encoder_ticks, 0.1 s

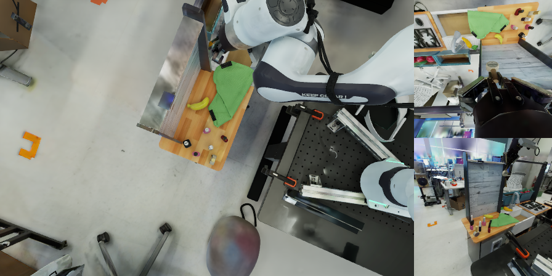R joints -44 23 34 -112 -14 152 -2, 692 -123 439, 37 2 -93, 0 100 2, 16. Camera 584 162 1259, 2 -5 -100, -91 -42 0
1552,2308,2437,778,1891,3773,2025,16

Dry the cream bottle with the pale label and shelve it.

1515,2233,2480,836,1960,3643,1964,0
